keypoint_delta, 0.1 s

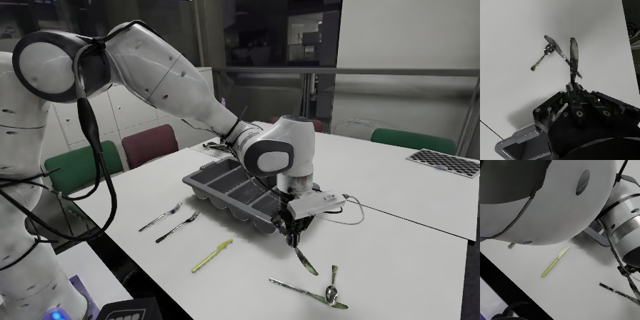R 115 503 535, -1 100 -7, -93 -4 -36, 10. Camera 639, -3 42 91, 100 6 0

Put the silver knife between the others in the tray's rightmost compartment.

R505475540494499494511500510
